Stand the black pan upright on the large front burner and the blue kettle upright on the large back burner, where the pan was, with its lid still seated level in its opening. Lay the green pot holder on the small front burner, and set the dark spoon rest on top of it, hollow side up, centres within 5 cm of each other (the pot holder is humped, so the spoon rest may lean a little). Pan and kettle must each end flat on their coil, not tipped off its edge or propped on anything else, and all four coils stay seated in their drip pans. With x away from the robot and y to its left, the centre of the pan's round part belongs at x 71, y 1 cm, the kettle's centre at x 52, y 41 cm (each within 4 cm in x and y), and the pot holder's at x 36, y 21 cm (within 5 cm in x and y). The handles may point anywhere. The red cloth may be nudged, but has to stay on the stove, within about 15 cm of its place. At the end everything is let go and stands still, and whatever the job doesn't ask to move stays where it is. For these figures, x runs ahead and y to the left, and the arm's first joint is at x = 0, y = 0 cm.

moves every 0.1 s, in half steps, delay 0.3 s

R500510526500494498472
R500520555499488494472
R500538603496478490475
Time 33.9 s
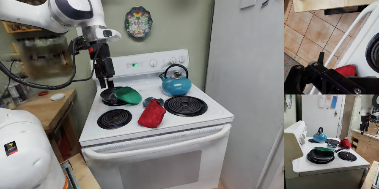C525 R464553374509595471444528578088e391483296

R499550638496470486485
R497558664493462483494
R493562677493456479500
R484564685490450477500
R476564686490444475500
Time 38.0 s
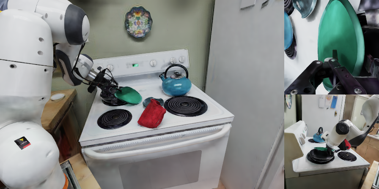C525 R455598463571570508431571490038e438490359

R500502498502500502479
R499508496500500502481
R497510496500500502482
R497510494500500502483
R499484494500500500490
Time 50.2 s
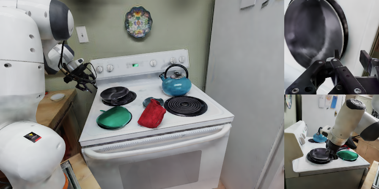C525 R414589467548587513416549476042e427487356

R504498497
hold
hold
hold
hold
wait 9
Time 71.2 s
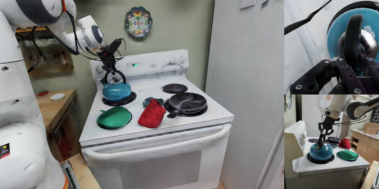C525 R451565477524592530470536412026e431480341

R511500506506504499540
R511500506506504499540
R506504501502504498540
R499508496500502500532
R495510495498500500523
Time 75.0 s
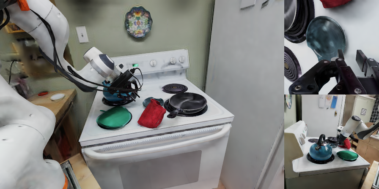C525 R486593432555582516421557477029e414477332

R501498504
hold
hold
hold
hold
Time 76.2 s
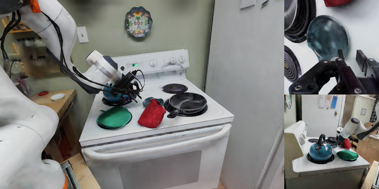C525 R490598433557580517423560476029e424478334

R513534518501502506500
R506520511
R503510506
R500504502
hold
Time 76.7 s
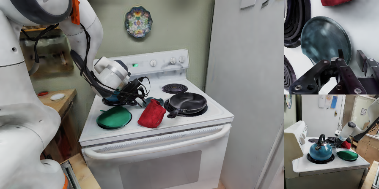C525 R495606435555582517421557477029e442480335

R500502498497502496470
R500502498498502498470
R498502500500502498474
R500502500500500500483
R500504498500500500491
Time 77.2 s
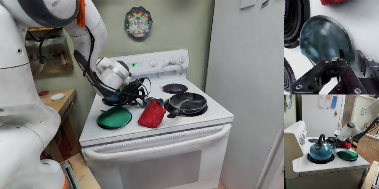C525 R495607436555582516421557477017e445481335

R500504498500500500491
R500474498500500500491
R500442498
R500418498
R504398497
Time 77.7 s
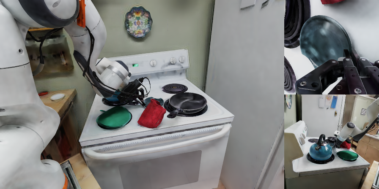C525 R495607436555582516421558478009e444481336

R505414493499496492491
R506440487498496490491
R503468483499496492491
R500486486
R500492490
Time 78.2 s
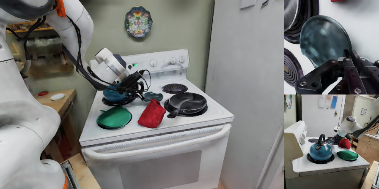C525 R495596438553584516419555479009e433478335

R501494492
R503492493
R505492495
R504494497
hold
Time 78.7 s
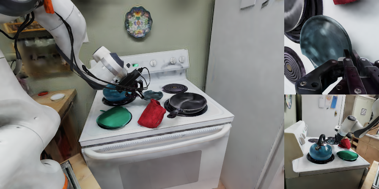C525 R495594436554583516421556477009e426478335

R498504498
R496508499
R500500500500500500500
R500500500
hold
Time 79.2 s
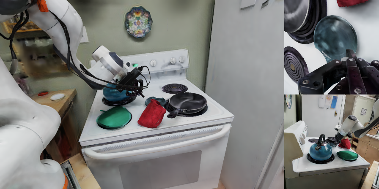C525 R496593435555582516422558477000e423477334

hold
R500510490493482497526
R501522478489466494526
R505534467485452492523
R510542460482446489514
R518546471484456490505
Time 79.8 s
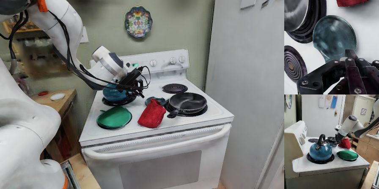C525 R495593435555582518423558473008e423477334

R522548484489468494500
R523548505496480499500
R522550523501490504500
R519540531503496506500
R519530533505500505500
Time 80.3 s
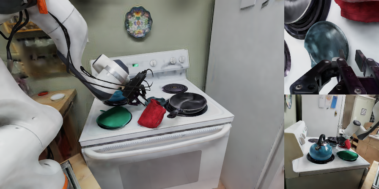C525 R498601427555580523439558446026e427478334

R515520532507502503500
R512512526506502501500
R511506521
R511502519
R513502516504504497474
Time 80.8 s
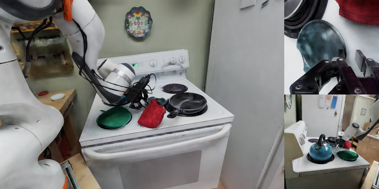C525 R500607429552582525439556444026e439479333

R512502514504504497474
R508504515502502500477
R502506512502502502486
R497510505500502502492
R496510501500500502492
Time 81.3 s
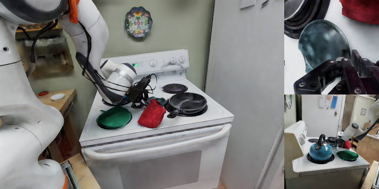C525 R502607430553581525439557445011e442480333

R496510499500500502492
R495510497
R495510495
R495510495
R495510493
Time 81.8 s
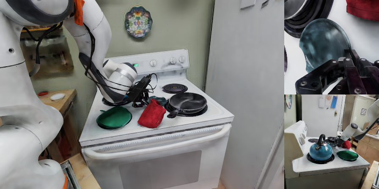C525 R502606432554580526439558447008e445480333

R495510493
R495510493
R495510493
R495510493
R495510493
R495510493498500502514
R495510493498500502509
R495510493498500502508
R497506492
R499500492
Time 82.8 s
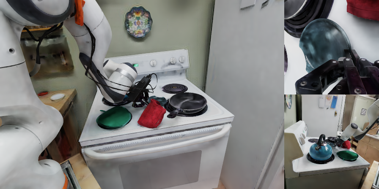C525 R502607432553580526438558447017e445481333

R499500492
R499500492498500500483
R499500492498500500483
R499502492498500500487
R497502492498500500490
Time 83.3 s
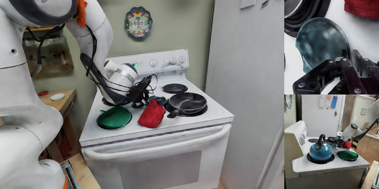C525 R502608432553581526438558447013e446481333

R497502492498500500490
R497502492498500500490
R497502492
R497502492
R497502492
R497502492
R497502492
R497502492
R493484495
R490464498
R486444502
R487426506
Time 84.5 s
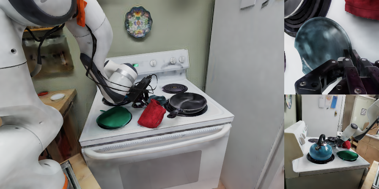C525 R502607432553581526438558447010e444480333

R491416509501498494491
R498410512502496490491
R502424512502496488491
R504442512502496488491
R505460509502496490491
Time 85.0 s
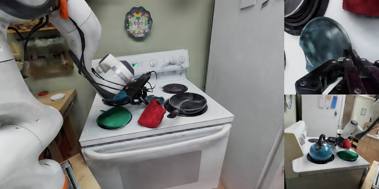C525 R499602432549584524434553447009e435478333

R506470511503496493491
R506474511503496495491
R504476516504496497491
R504478514
R502482510
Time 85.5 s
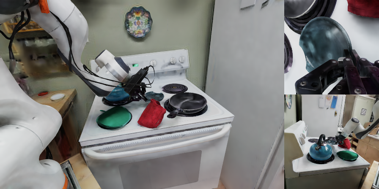C525 R499597432552582524437555446009e425477334

R501488508
R501494506
hold
hold
hold
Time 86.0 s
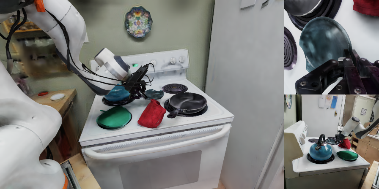C525 R499594433553581525439557446009e423477334

hold
hold
hold
hold
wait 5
R504500497
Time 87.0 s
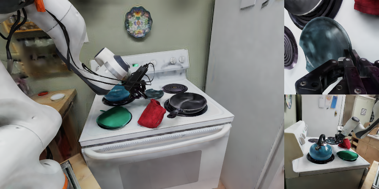C525 R499594434552581526438557446009e423477334

R504498497
R504498497
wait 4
R478498487500502498491
R454498475500506498491
R418496456500510498491
R391492438499514496491
R379486424501516494491
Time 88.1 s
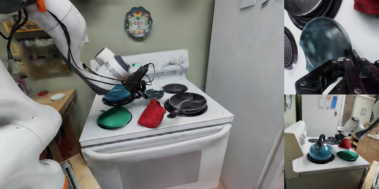C525 R498594434552582525437557446009e422477333

R378480416500518490491
R381476411500518490491
R385476409503520491491
R387480410503522493491
R387482410505522493491
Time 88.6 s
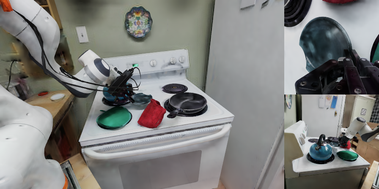C525 R476595425552583520432554450009e404478324

R387486412505522495491
R387486414505520495491
R405498422503518495491
R421510433503516495491
R452526449504512497491
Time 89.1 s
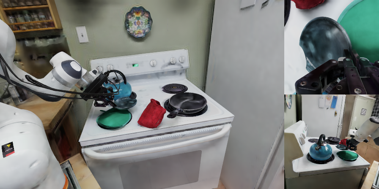C525 R452593412555582514428555458009e390482306

R474538464504510497491
R492540475502508500491
R497536482
R501530492
R499528496
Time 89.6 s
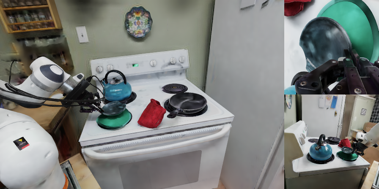C525 R442596405558581511428558462009e386486296

R500522498
R500518498
R500516498
R500514498
R500512498502500502519e507496505
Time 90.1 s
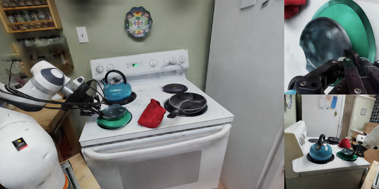C525 R442599404558581510427557463009e386485297

R500512498502500502519e509494505
R500512498502500502519
R501510496502500500510
R501508496
hold
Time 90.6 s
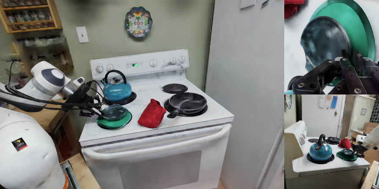C525 R442600404558581511426557464022e386485298

hold
hold
hold
hold
R484476499
